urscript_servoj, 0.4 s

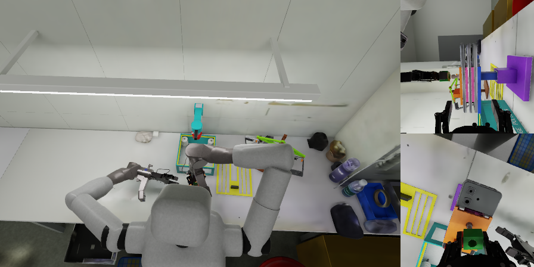R joints 132 15 -124 -110 18 -34 58, 289 -27 209, -1 0 -100, -33 95 0, 35. L joints -56 52 93 -76 77 -51 67, 318 81 139, -22 -98 0, 0 0 -100, 70. Camera -126 -46 1235, 57 1 -82, 3 -100 1
servoj([2.3039, 0.2617, -2.1594, -1.9121, 0.3214, -0.6000, 1.0111]) # right
rq_move(127) # right
servoj([-0.9705, 0.9075, 1.6312, -1.3334, 1.3490, -0.8936, 1.1728]) # left
rq_move(2) # left

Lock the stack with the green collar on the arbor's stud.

servoj([2.2951, 0.2727, -2.1676, -1.9208, 0.2978, -0.5961, 0.9934]) # right
rq_move(255) # right
servoj([-0.9705, 0.9080, 1.6312, -1.3324, 1.3491, -0.8927, 1.1738]) # left
rq_move(1) # left
